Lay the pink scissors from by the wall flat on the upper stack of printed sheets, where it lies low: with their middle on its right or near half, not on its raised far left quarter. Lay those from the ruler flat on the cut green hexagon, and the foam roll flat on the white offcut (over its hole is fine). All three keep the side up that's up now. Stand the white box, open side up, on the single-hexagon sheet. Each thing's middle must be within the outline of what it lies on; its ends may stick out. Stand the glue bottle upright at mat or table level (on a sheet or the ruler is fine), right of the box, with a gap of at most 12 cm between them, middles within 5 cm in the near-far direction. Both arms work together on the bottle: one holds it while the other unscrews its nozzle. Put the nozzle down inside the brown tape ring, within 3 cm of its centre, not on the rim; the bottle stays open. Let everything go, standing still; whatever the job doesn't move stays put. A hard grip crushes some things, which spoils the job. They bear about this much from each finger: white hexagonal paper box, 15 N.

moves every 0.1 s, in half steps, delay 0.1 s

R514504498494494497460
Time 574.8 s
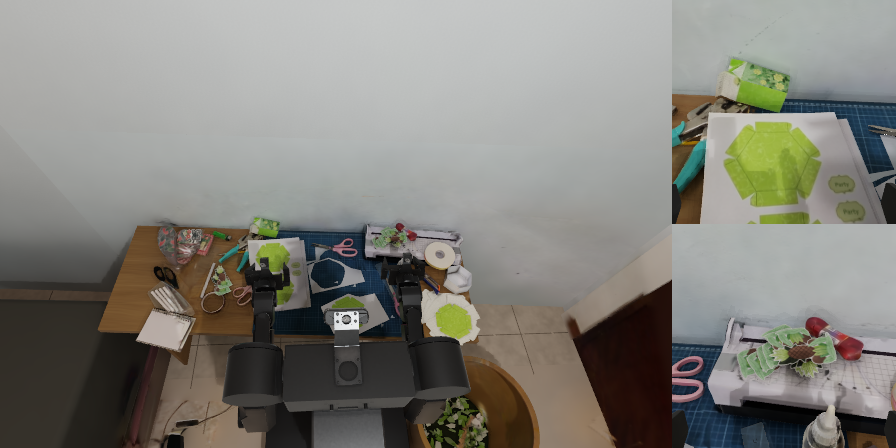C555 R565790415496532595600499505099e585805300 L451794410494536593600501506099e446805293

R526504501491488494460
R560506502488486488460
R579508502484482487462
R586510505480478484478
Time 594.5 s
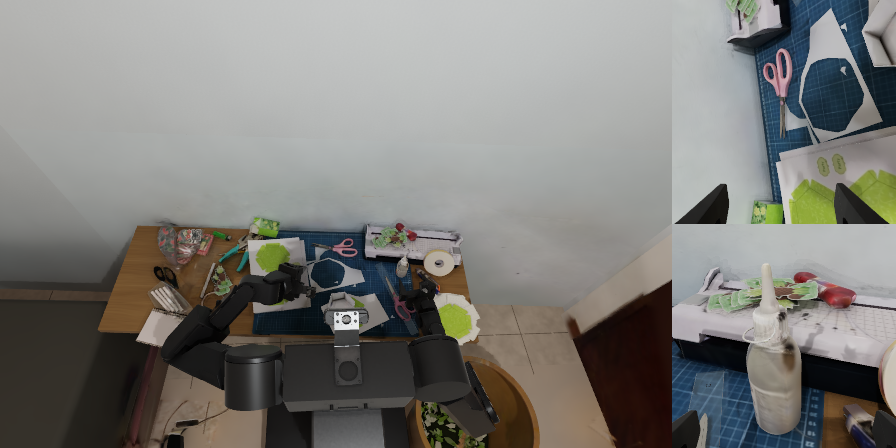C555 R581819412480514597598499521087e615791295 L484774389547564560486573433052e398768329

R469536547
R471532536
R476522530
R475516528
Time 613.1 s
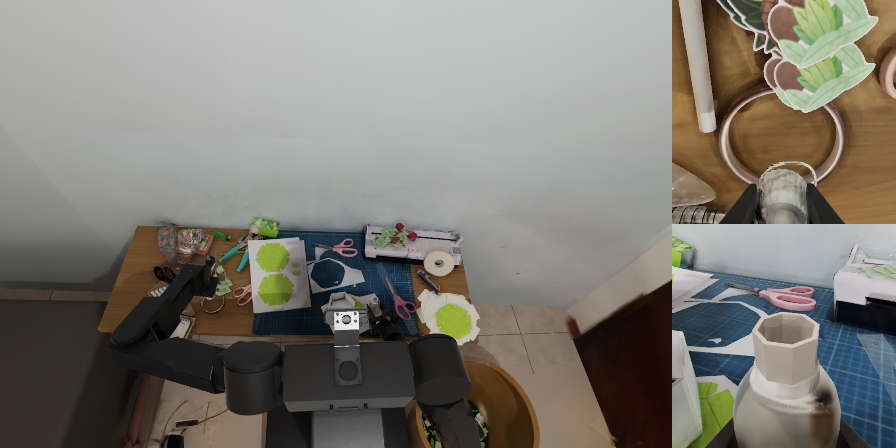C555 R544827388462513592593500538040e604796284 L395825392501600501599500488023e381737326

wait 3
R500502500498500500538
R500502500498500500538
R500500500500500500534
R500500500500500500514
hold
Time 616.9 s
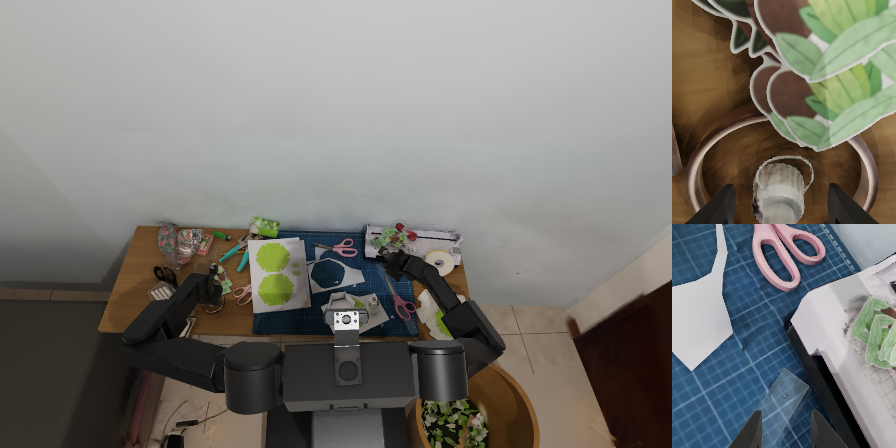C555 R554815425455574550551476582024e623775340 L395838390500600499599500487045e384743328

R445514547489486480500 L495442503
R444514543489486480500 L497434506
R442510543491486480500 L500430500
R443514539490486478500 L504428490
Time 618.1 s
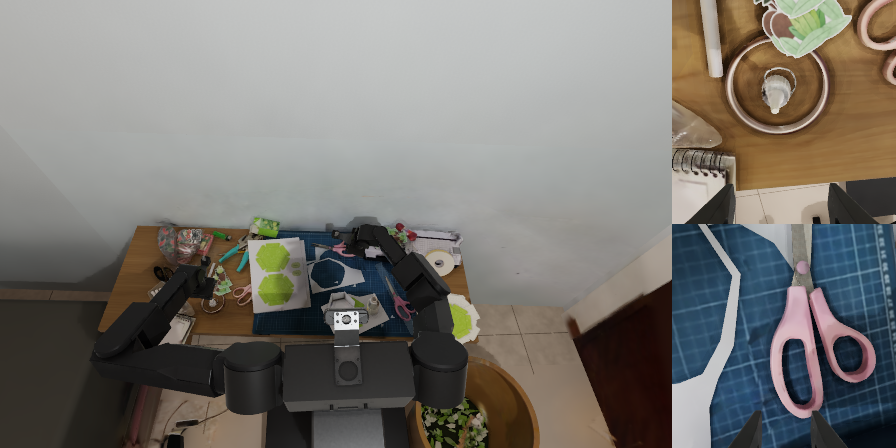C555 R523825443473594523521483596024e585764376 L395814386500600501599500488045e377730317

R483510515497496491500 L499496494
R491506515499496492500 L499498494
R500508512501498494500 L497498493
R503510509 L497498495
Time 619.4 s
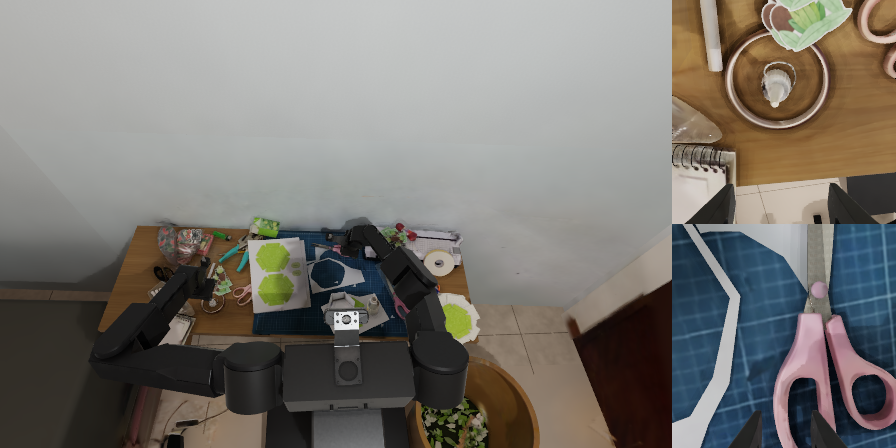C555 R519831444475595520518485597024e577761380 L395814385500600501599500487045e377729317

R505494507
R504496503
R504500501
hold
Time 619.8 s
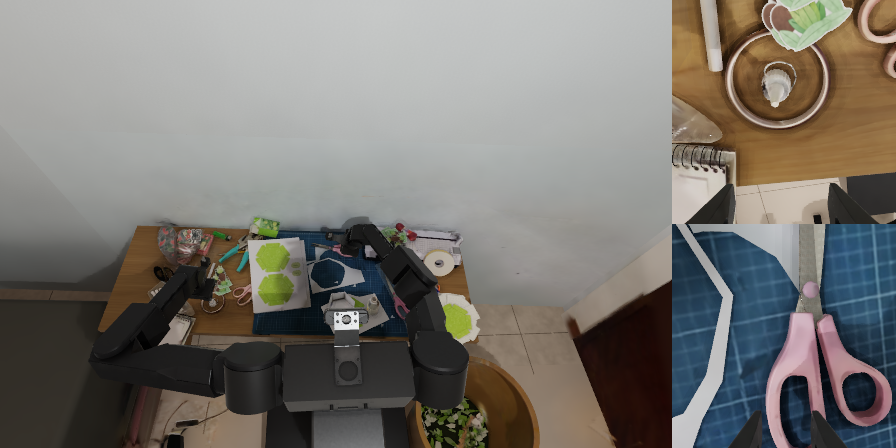C555 R519830445476595521518483597024e577760380 L395814385500600501599500487045e377729317

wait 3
R505512497500502500500
R510522492
R508524487
R508526487
R508530489
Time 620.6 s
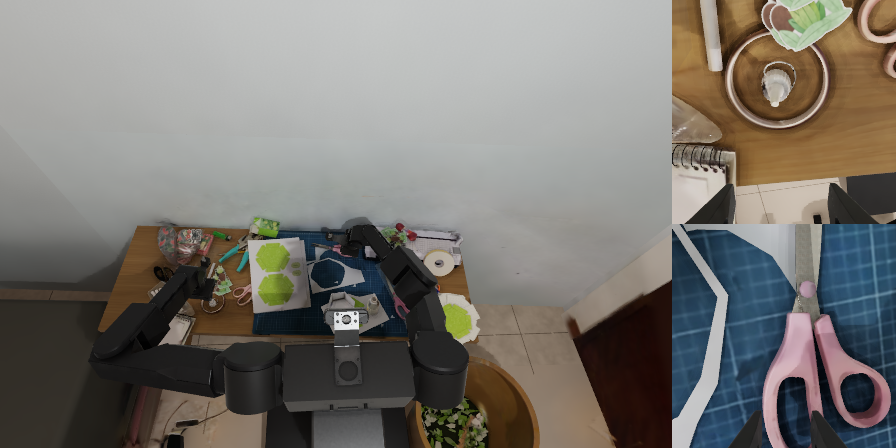C555 R519832445476595522518482597024e577761380 L395814385500600501599500487045e377729317

R508524491
R508522491
R504522489
R504526487
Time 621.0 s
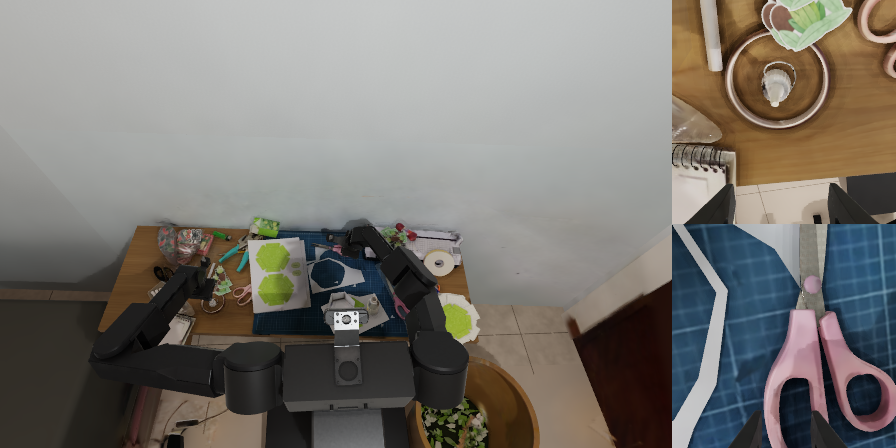C555 R520833446476595523518481597024e577761380 L395814385500600501599500487045e377729317

R504524487
R506528487
R504528490
R502526490
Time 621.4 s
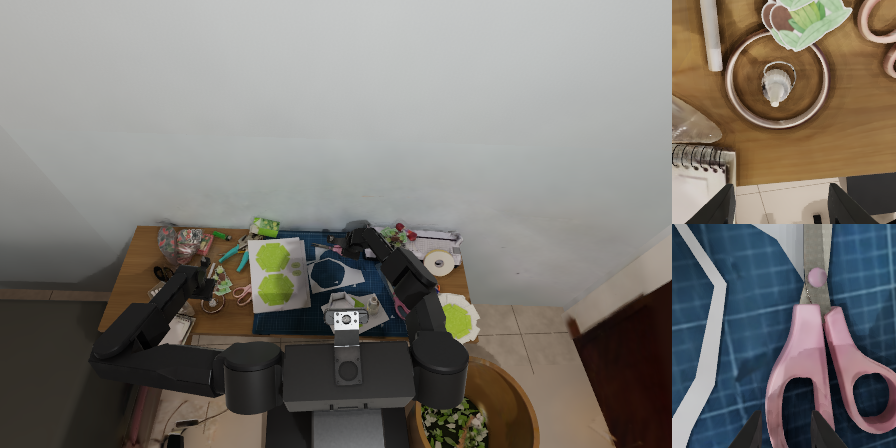C555 R521836445477595523519481596024e577761380 L395814385500600501599500487045e377729317

R498520489
R492512490
R492510490
R491510492
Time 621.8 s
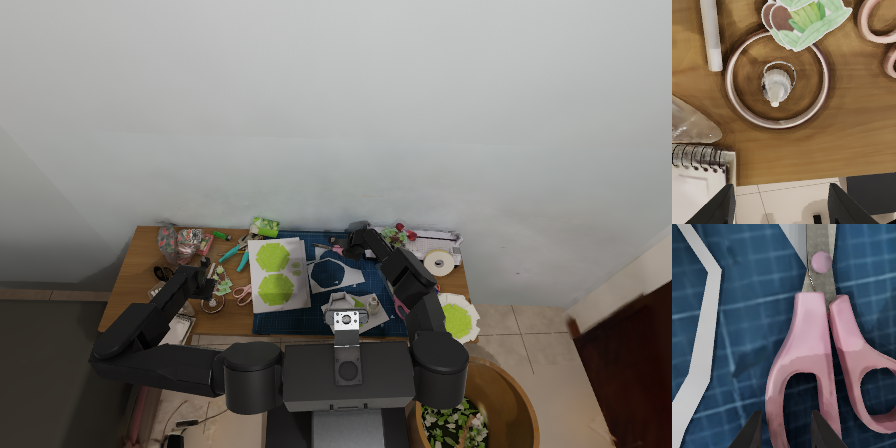C555 R522837445477595522519482597024e576761380 L395814385500600501599500487045e377729317

R491510492
R493508493
R497504493
R501504496
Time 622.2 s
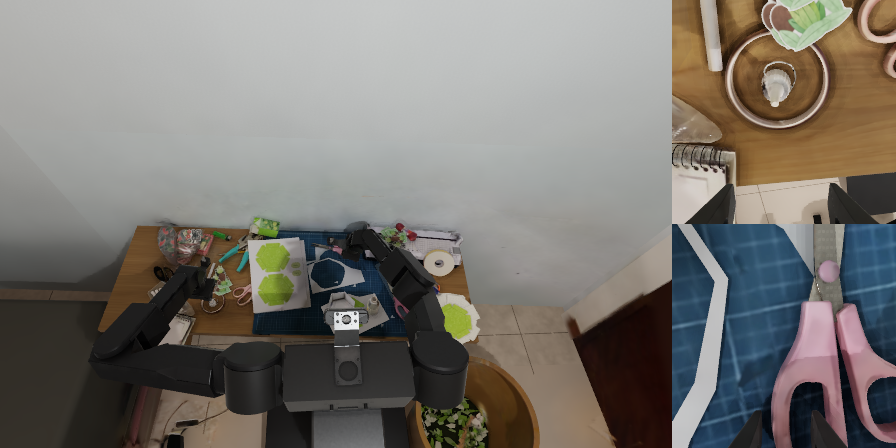C555 R521838445477595522519483597024e575761380 L395814385500600501599500487045e377729317

R498502498
R500498500
hold
R500498500500502500475
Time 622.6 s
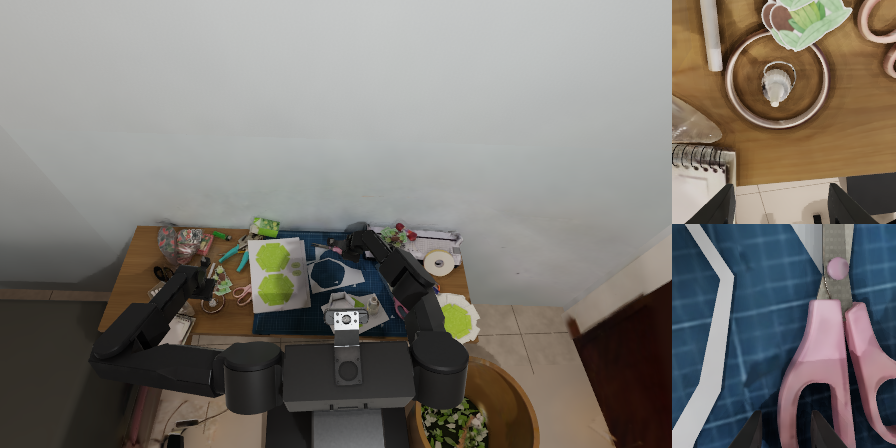C555 R521838444477595521519483597024e575762379 L395814385500600501599500487045e377729317

R502500500500502500475
R500500500500502500489
R500500500500500500491
R500500500500500502491
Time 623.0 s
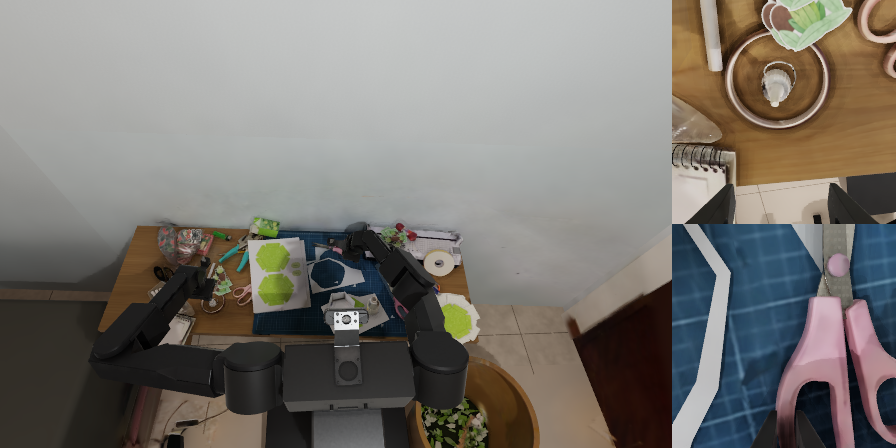C555 R521838444478595521519483597009e575762379 L395814385500600501599500487045e377729317

R500500500500500500491
R506496503
R509490506
R511478508
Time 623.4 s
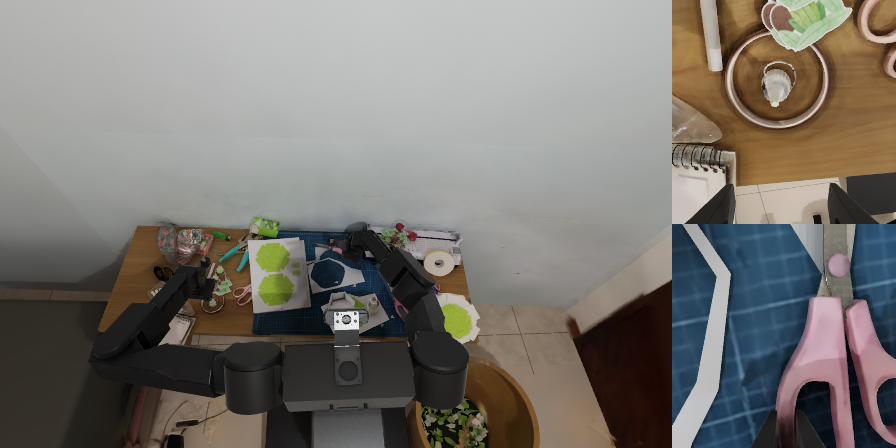C555 R521838444478595521519483597009e576762379 L395814385500600501599500487045e377729317

R506466511
R502454511
R499452504
R480446488
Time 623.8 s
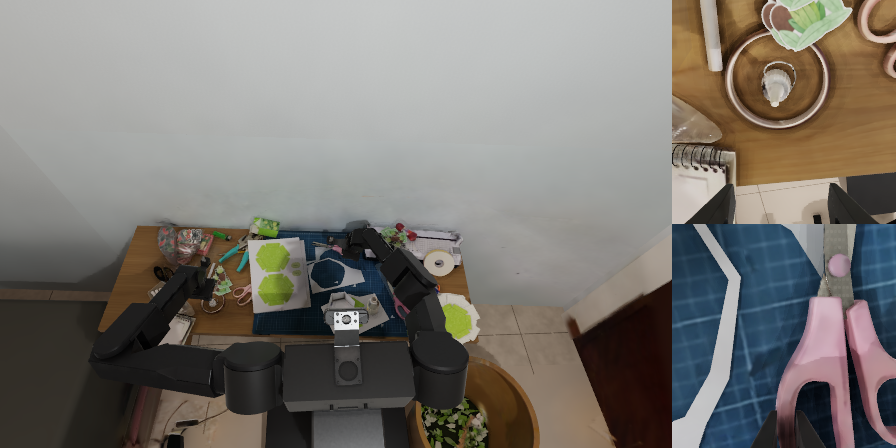C555 R521834443478596520519484597009e577762379 L395814385500600501599500487045e377729317

R463448469502496502491
R451458455501492504491
R451462455501492504491
R456468460501494504491
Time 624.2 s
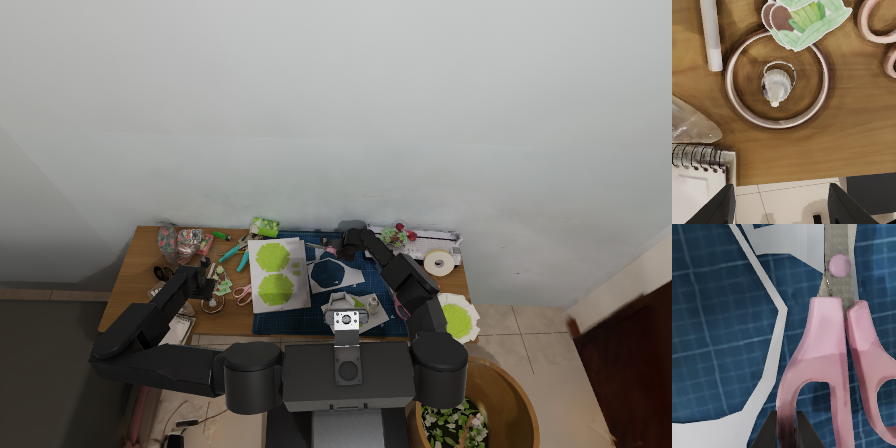C555 R514826436478596518517486597009e579766376 L395814385500600501599500487045e377729317

R454472460501494504491
R447472454501492504491
R445474454501492504491
R436478448501492504491
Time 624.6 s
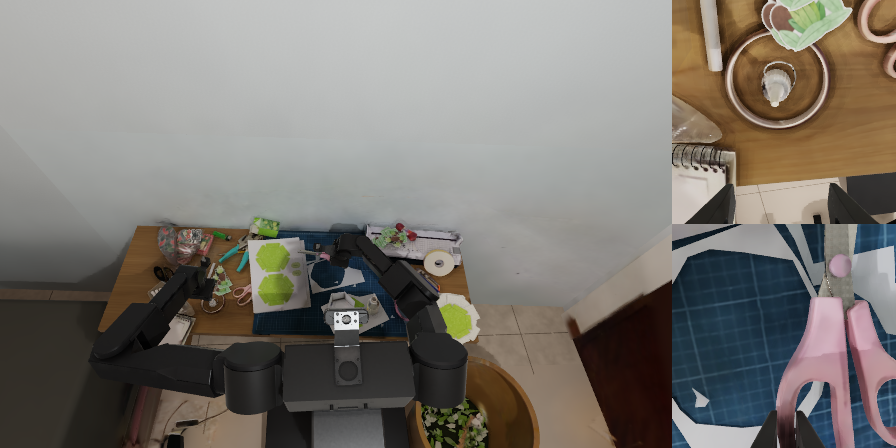C555 R507823426478596516514487598009e579772372 L395814385500600501599500487045e377729317

R432480446501490504491
R436486446499490506491
R438494449499492504491
R439502445500492502491
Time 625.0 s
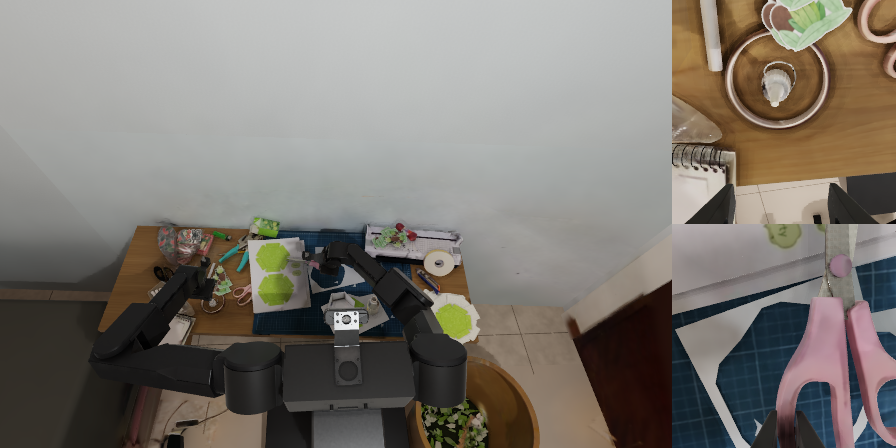C555 R497822417476596514511488599009e575776369 L395814385500600501599500487045e377729317

R439506443500490502491
R439510441500488502491e474508496
R443512445500490500491e474502499
R450510451502490500491
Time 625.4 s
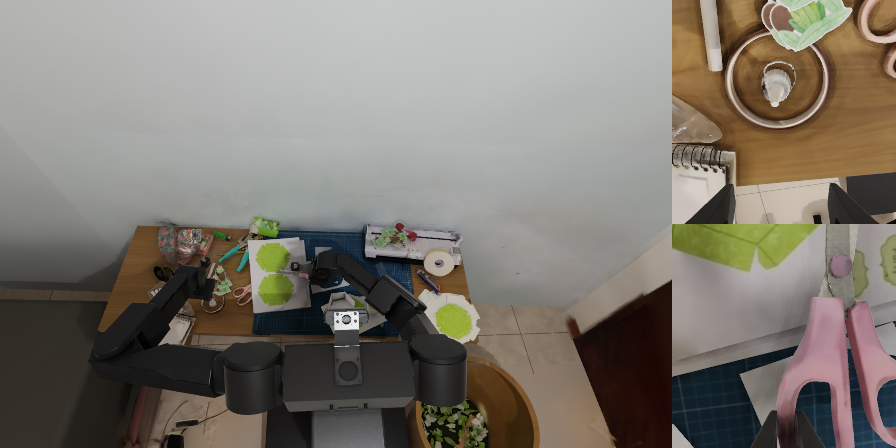C555 R489825407476596512508490599009e570779366 L395814385500600501599500487045e377729317

R451516457502492502491
R460524463500492502491
R469526470e481498503
R480516484e488490510
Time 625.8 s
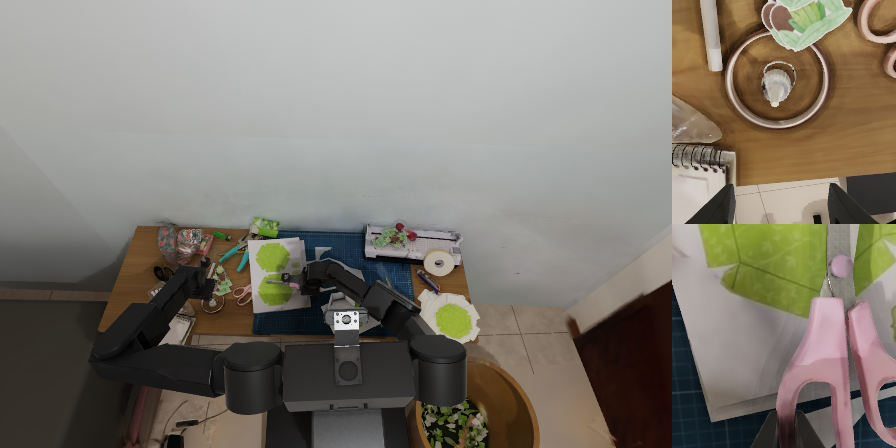C555 R480829399473596510504490599009e566781365 L395814385500600501599500487045e377729317

R493518493
R495516503
R497518504
R496516501
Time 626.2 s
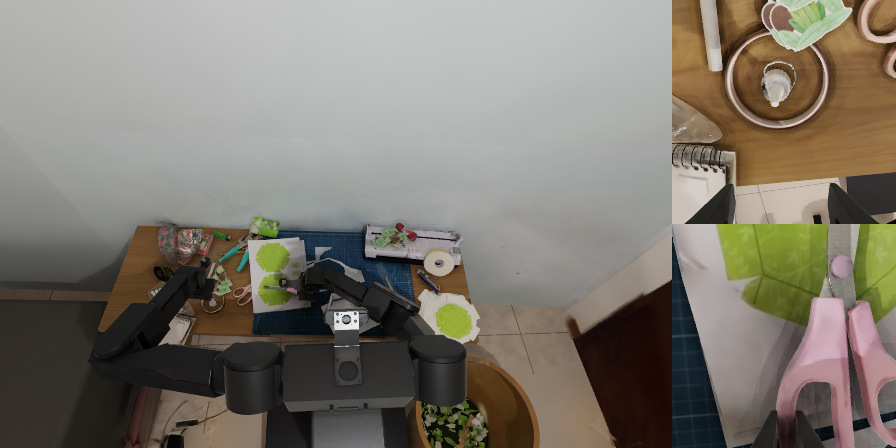C555 R480833397473596510503491600009e565781365 L395814385500600501599500487045e377729317

R492514501
R492514499
R494516499e492488511
R496514499e494488511
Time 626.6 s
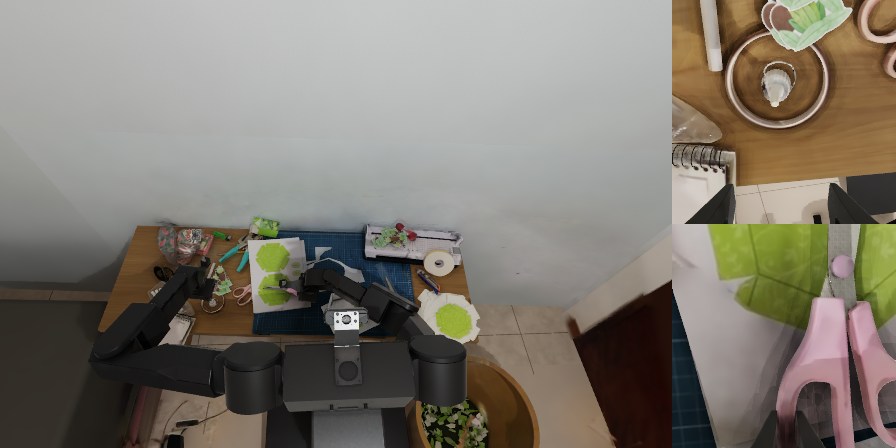C555 R478835397473596510504491599009e565781365 L395814385500600501599500487045e377729317

R502508502
R504498513
R504498513
R502498511
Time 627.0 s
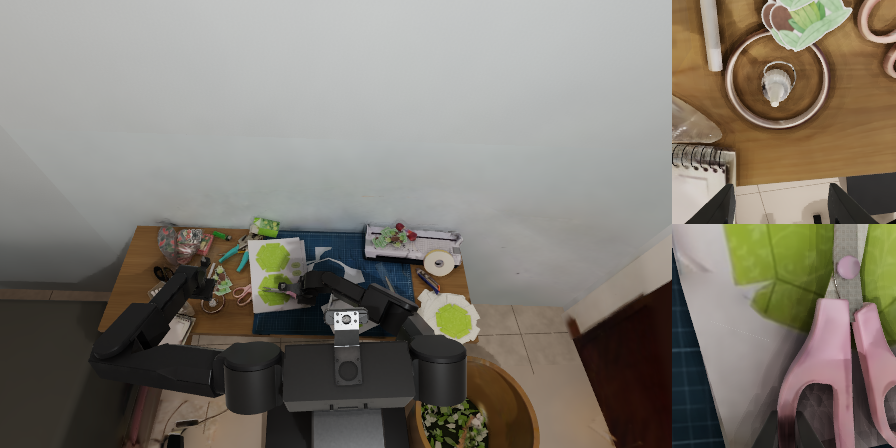C555 R478837396474596509503491600008e564781365 L395814385500600501599500487045e377729317

R503498509
R499498504
hold
hold
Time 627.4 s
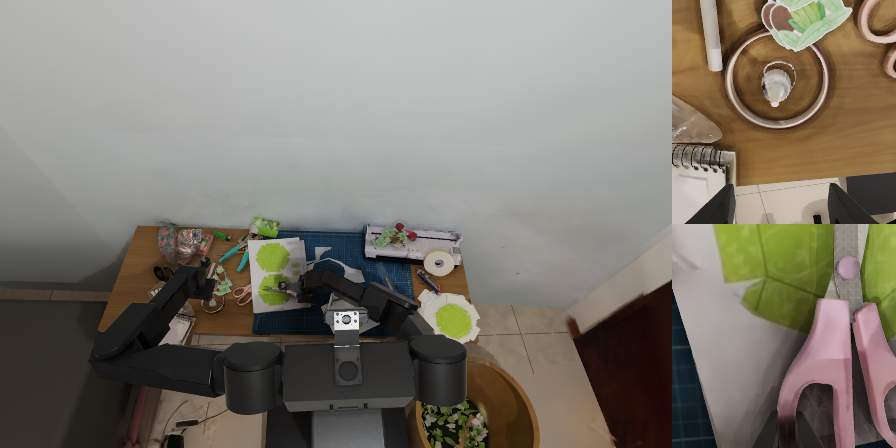C555 R479836397474596510503490599008e564780366 L395814385500600501599500487045e377729317

hold
hold
R500500500500498500514
R500500500500498500514
R500500502500500500512
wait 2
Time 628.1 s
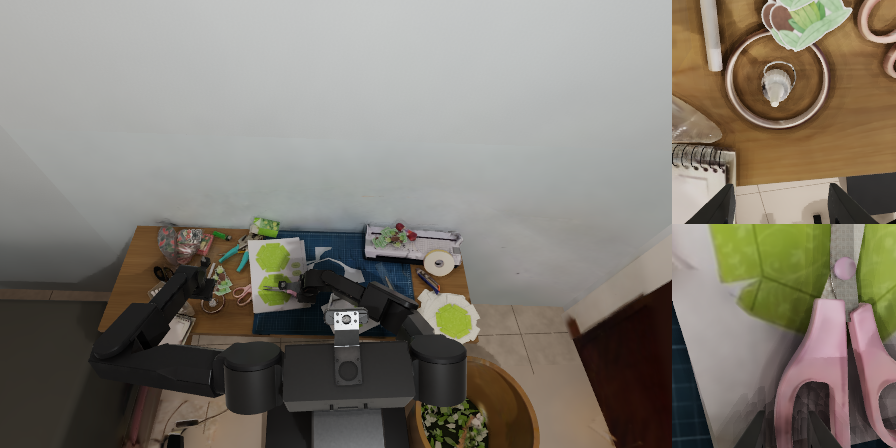C555 R479836397474596510503490599021e564780366 L395814385500600501599500487045e377729317

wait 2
R500494500
R502490502
R501478506
R501466508
R503456509
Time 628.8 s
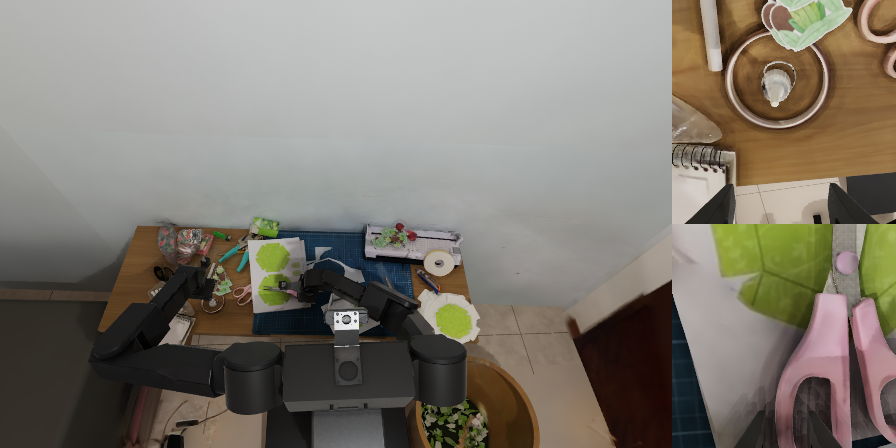C555 R479835397476597509502491600021e565779367 L395814385500600501599500487045e377729317

R503448505501502504500
R523446510501508504500
R547450520500514502500e553486509
R574466531500520502506e570484508
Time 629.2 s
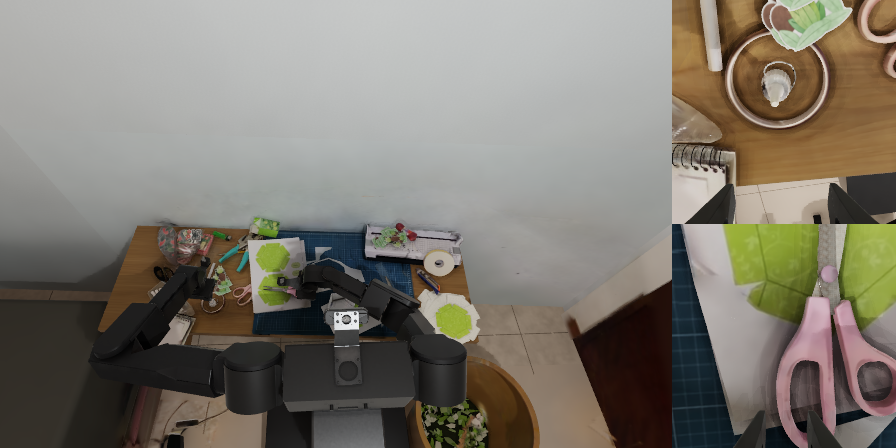C555 R481826397474596508507494600021e568778368 L395814385500600501599500487045e377729317

R583478539502518498506
R577486526498516498500
R571486526498518502500
R572486527498520502500
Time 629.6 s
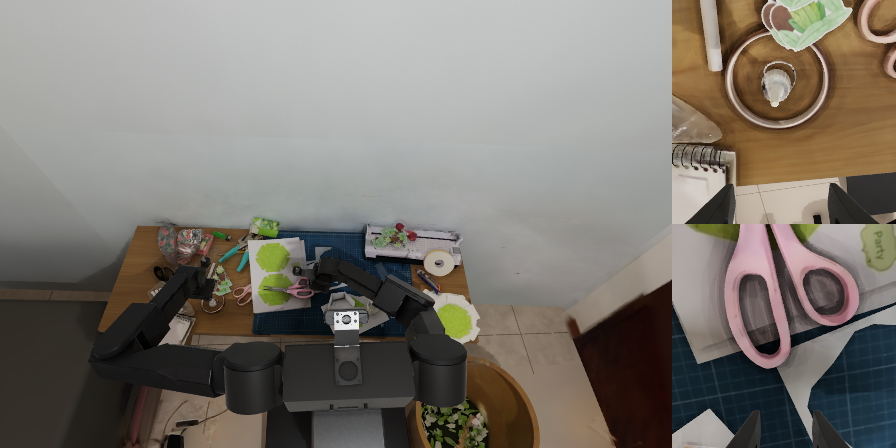C555 R495823404477597511518493598026e579776368 L395814385500600501599500487045e377729317

R581490526498522500500e567480498
R554496514498514502500e550478505
R558496516500508498500
R559488522500514500500
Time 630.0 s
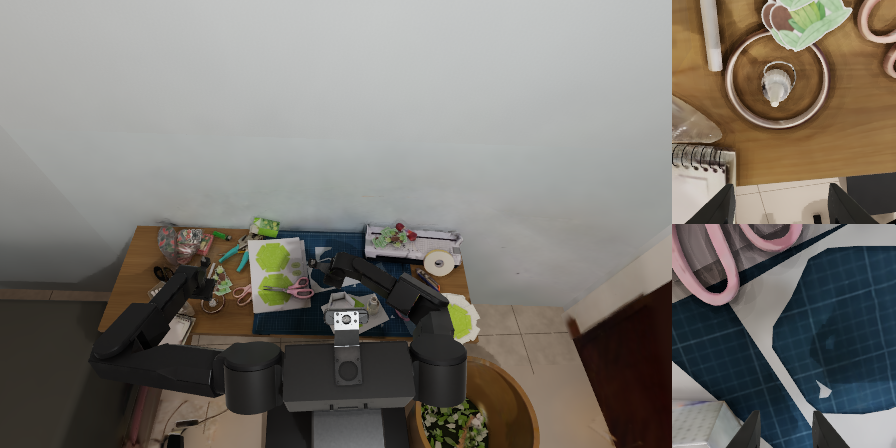C555 R507823407479597511529496596026e589773368 L395814385500600501599500487045e377729317

R574486527500520500500
R559490520500514500500e546476502
R556492516498512500500e546472502
R562488517498514498500
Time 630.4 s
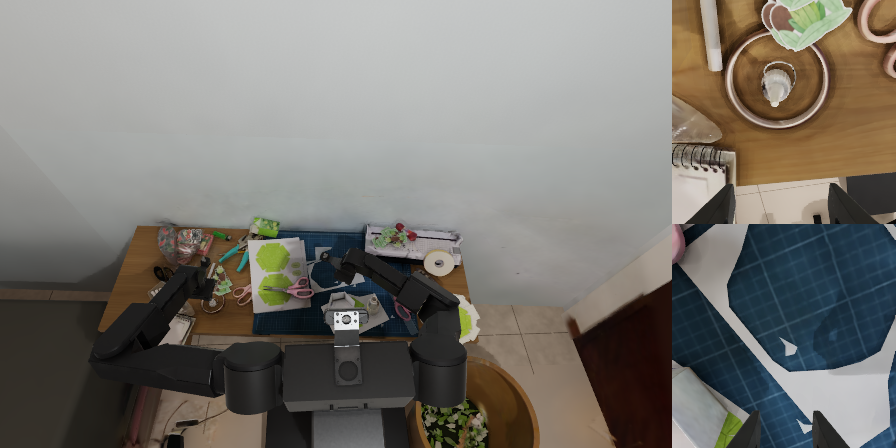C555 R517822411481597511539497592026e596771367 L395814385500600501599500487045e377729317

R577486522500518498500
R584492509498520500500
R583494492498522500500
R572498482498520500500e561480474
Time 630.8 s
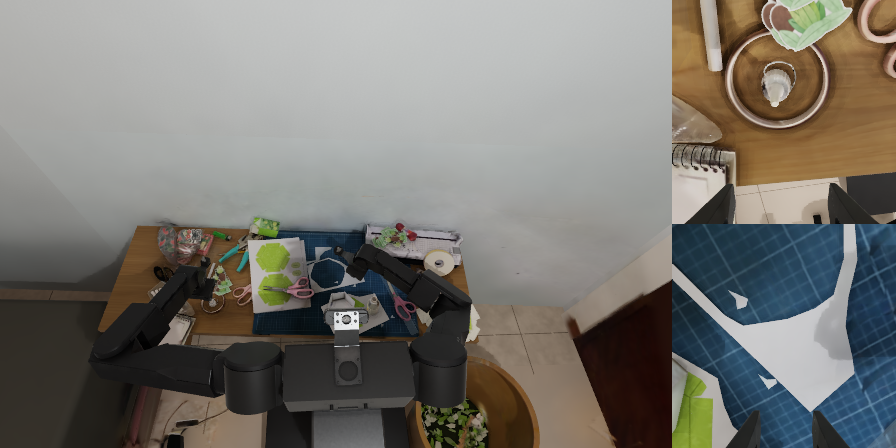C555 R531820415484598514552496586026e605767365 L395814385500600501599500487045e377729317

R569502465496518501500e564478473
R572502460496514497500
R568498457498516500500
R564506446496516499500
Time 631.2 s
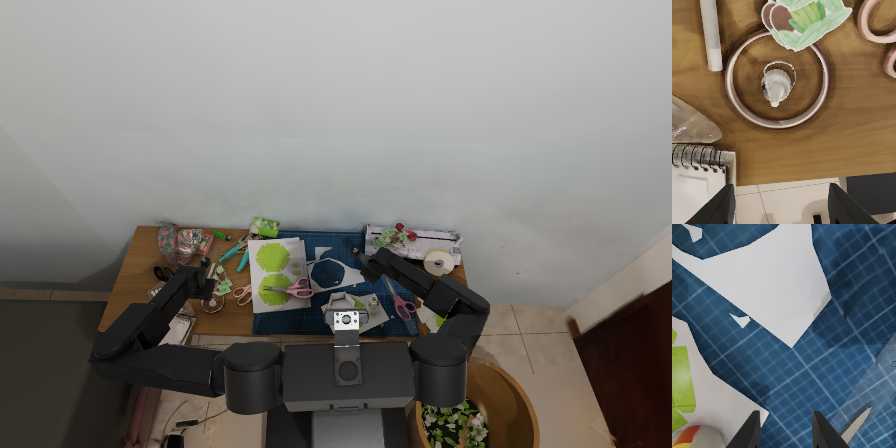C555 R544821410486598514563498578026e616764359 L395814385500600501599500487045e377729317

R565504444496516499500
R567498453498518502500e560474458
R544494469498510502500e542470479
R549498466499508496500
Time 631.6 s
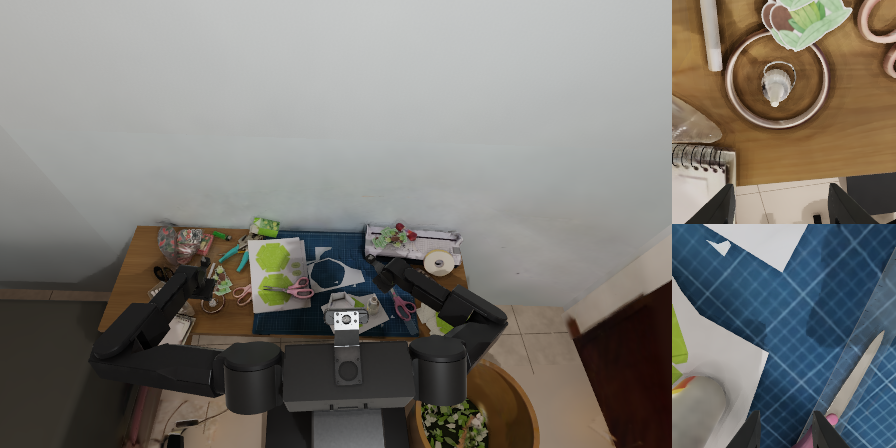C555 R556823401488599512572500570026e625763351 L395814385500600501599500487045e377729317

R549496462498514500500
R560498449498516502500
R553504463496512497500
R546500467496510499500e533474473
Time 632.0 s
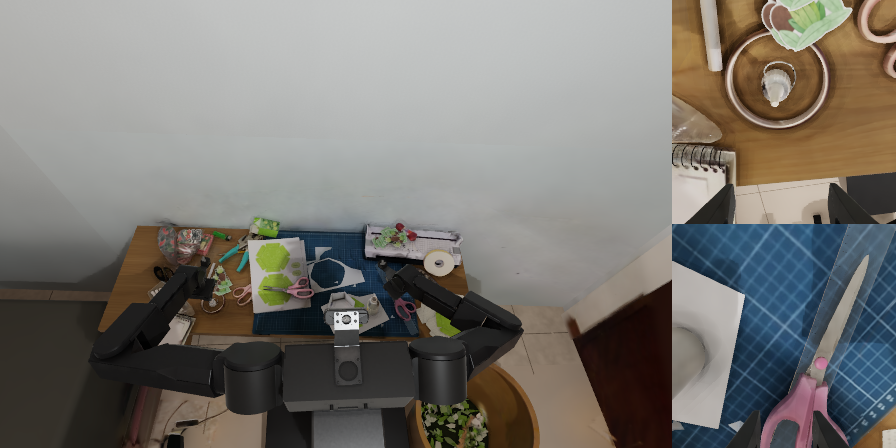C555 R566824394491599512578499563026e632759345 L395814385500600501599500487045e377729317

R542498471500514502500e533472473
R555502463498512498500
R542504469496508497500
R522514469496506499500
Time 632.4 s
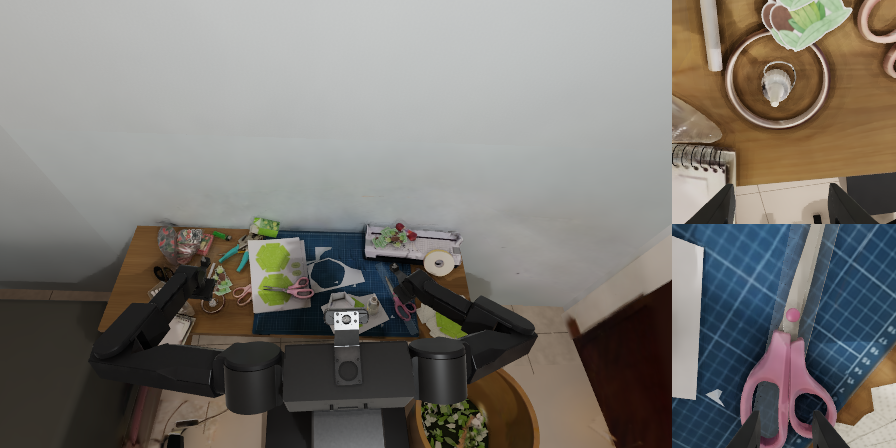C555 R573824391492599512583500556026e637756341 L395814385500600501599500487045e377729317

R514514480
R520518479498504500500
R523516482496506497500
R519510487
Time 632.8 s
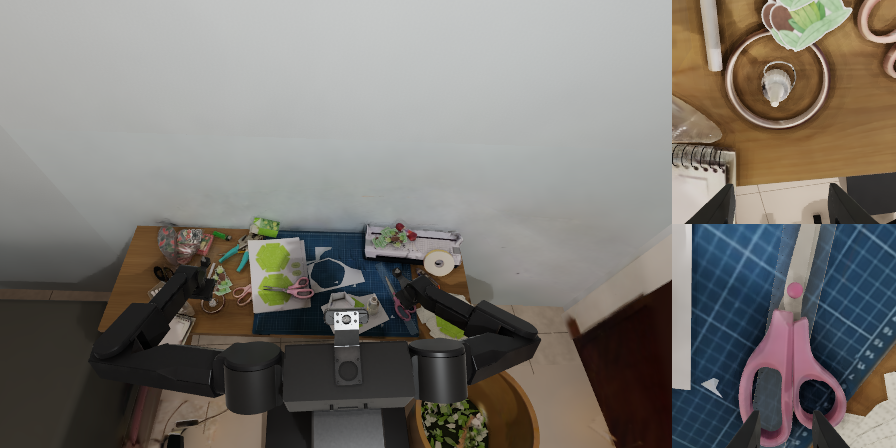C555 R574827388491599512584501554026e638756338 L395814385500600501599500487045e377729317

R512508492
R509512493
R509518493
R507522495
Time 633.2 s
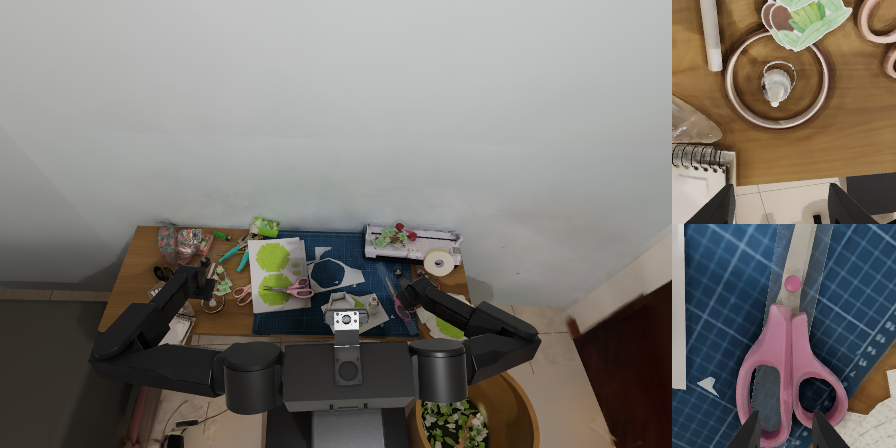C555 R575828388492599512585501553026e638756338 L395814385500600501599500487045e377729317

R507520493
R503514492
R498510489
R498508489
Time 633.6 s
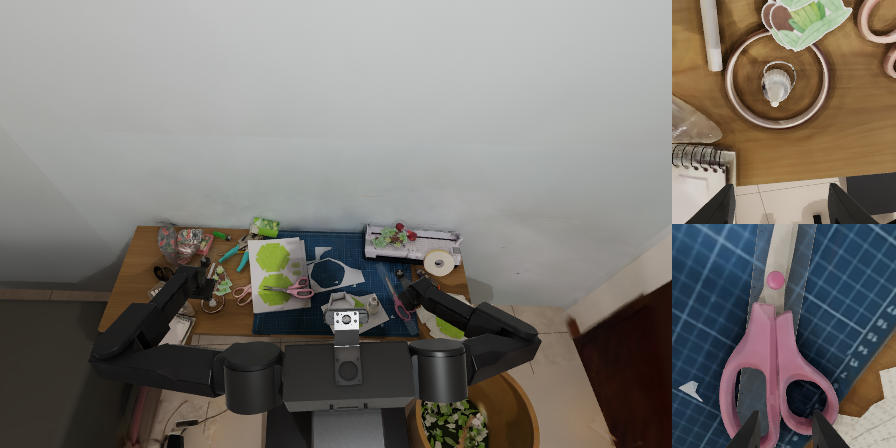C555 R576830389493599512585500552026e638756338 L395814385500600501599500487045e377729317

R496508489
R496508489
R495504493
hold
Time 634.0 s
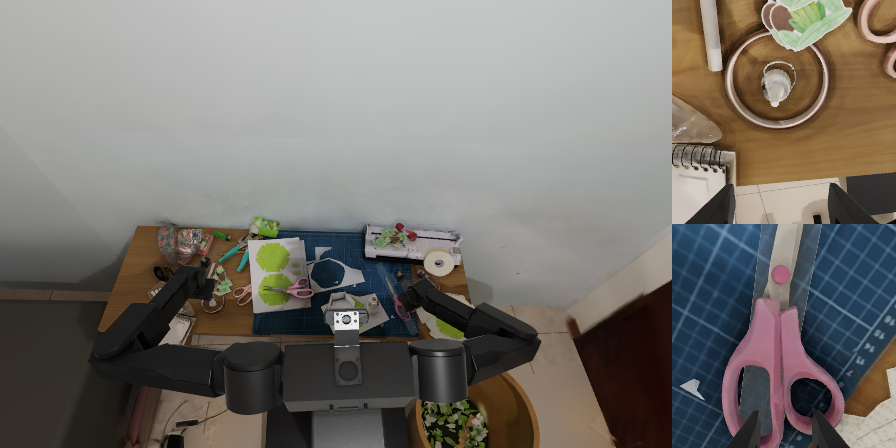C555 R576831388493599512585500552026e638757337 L395814385500600501599500487045e377729317

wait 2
R499512496
R497522491
R500522490
R503520494
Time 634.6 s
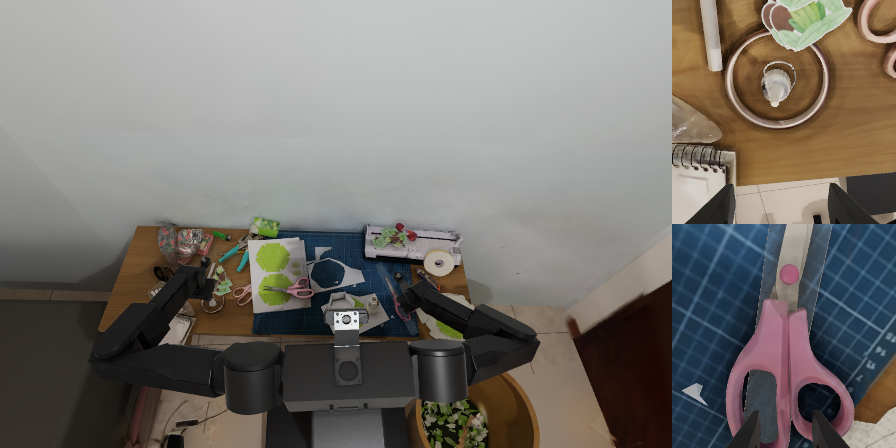C555 R575833386492599511585501553026e637758337 L395814385500600501599500487045e377729317

R504516503
R502514500
R502510498
R500510498
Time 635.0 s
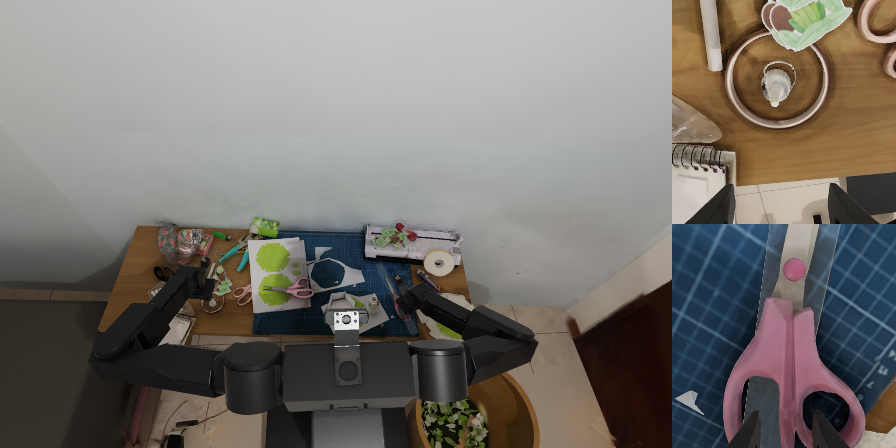C555 R575835386492599511585501553026e637759337 L395814385500600501599500487045e377729317

R500514498
R498512498
R500514498
R502516498
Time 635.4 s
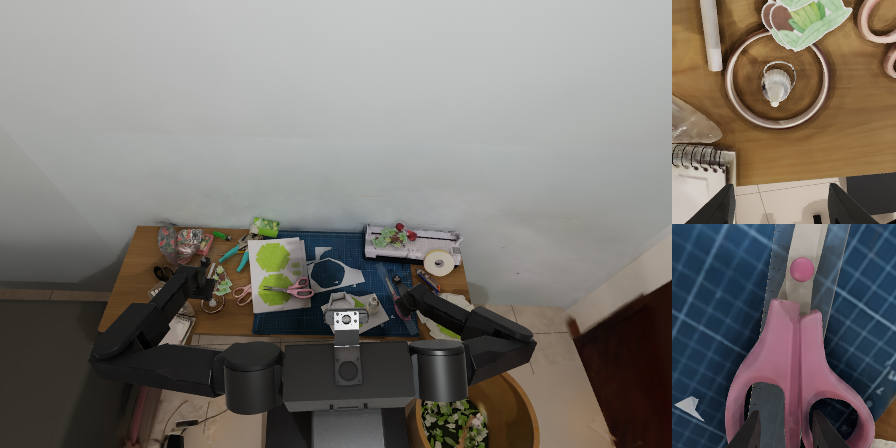C555 R575837386492599512585500553026e636760337 L395814385500600501599500487045e377729317

R504516499
R506510499
R506504503
R504502503
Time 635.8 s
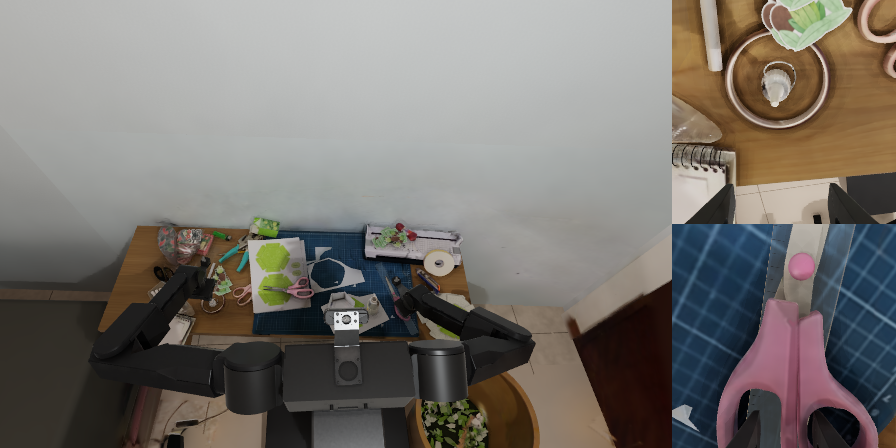C555 R575839386492599511585500553026e636761337 L395814385500600501599500487045e377729317

hold
hold
R504502501
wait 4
R502500500500502500474
R502500500500502500474
R504502501500500500486
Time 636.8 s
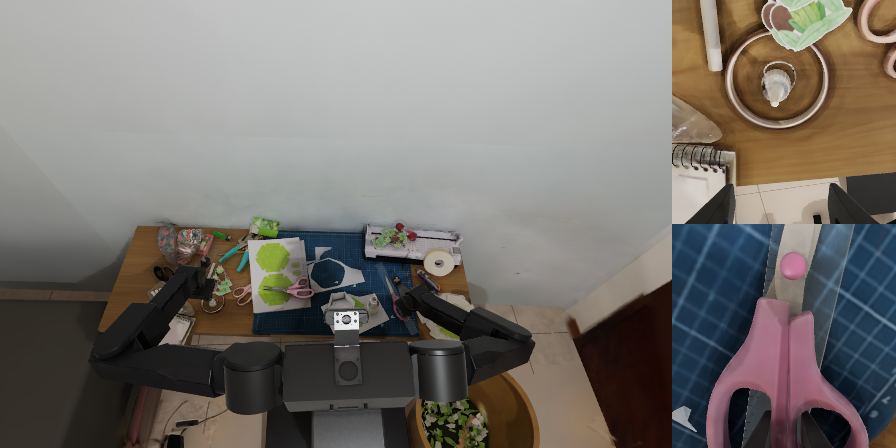C555 R575839386492599512585501553014e636761337 L395814385500600501599500487045e377729317

R502502500500500500486
R504500501500502500486
R506496503
R508490503
R509480506
R509468508
R508456503
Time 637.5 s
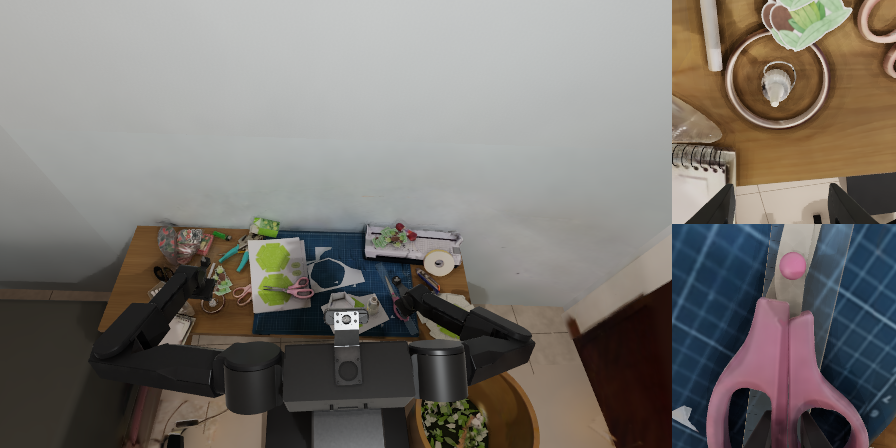C555 R575838386492599510585502552014e636760337 L395814385500600501599500487045e377729317

R510446502504502501490
R525436496506510501490
R539434488506514501490
R559448476506518501490
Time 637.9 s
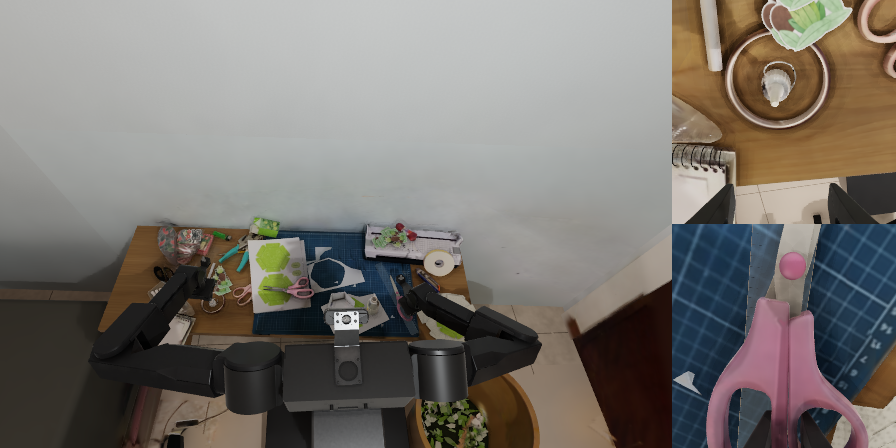C555 R579832385493599510588501547014e639757335 L395814385500600501599500487045e377729317

R565468465502520500490
R563476464500518500490
R560476472504518501490
R565478475504520501490
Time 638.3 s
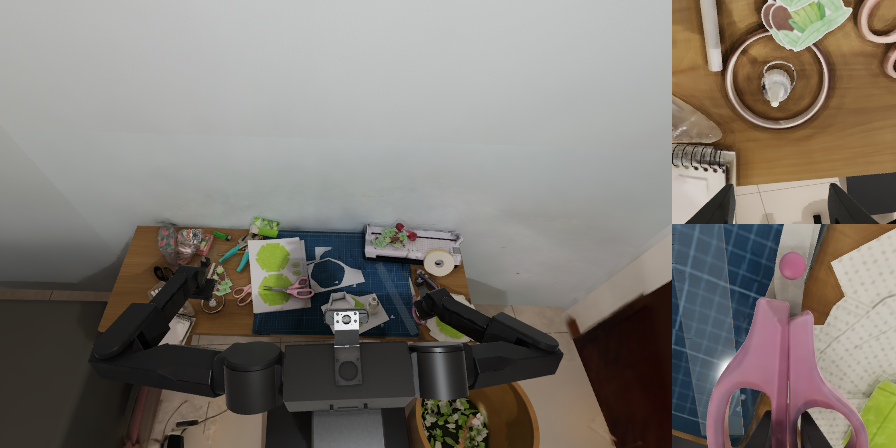C555 R591829378495599511594501534014e646748327 L395814385500600501599500487045e377729317

R567482467502520500490
R570484472502522498490e524454455
R566486471502520498490e521454459
R562490472502520498490
